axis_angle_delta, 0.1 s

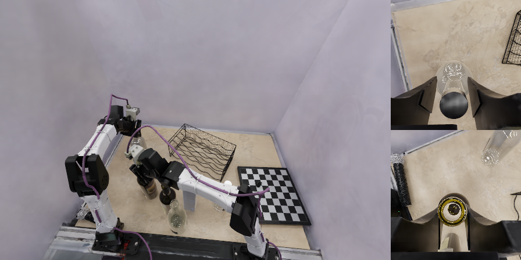R 235 220 231, 36 75 -55, 90 -43 1, 35. L 501 355 192, 67 -13 -73, -18 -98 1, 55. Camera -94 -27 873, 70 3 -72, 8 -100 3

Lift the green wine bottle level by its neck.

right position: 0.1 0.3 1.5; rotation: 0.93 -0.37 0.01 2.5; gripper: 0.0
left position: -0.3 0.1 -0.2; rotation: 0.07 1.00 -0.01 0.8; gripper: 5.5
